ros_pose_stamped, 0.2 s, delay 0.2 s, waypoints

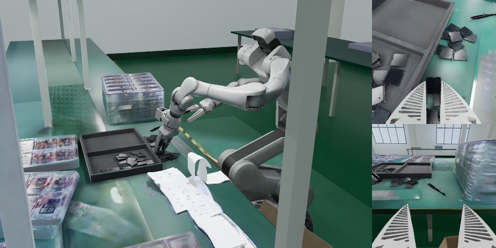R 329 -270 55, 91 -2 -40, -2 -100 2, 119. L 581 58 22, 18 -43 -88, -91 -41 1, 33. Camera 1070 1745 794, -33 -88 -34, -94 35 0
right_pose: {position: {x: 0.3289, y: -0.2702, z: 0.0550}, orientation: {x: 0.838, y: -0.004, z: 0.546, w: 0.012}}
right_gripper: {position: 0.1192}
left_pose: {position: {x: 0.5809, y: 0.0580, z: 0.0222}, orientation: {x: 0.815, y: -0.527, z: 0.200, w: 0.136}}
left_gripper: {position: 0.0327}

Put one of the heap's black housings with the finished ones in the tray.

left_pose: {position: {x: 0.5887, y: 0.0572, z: 0.0785}, orientation: {x: 0.815, y: -0.527, z: 0.199, w: 0.135}}
left_gripper: {position: 0.0000}
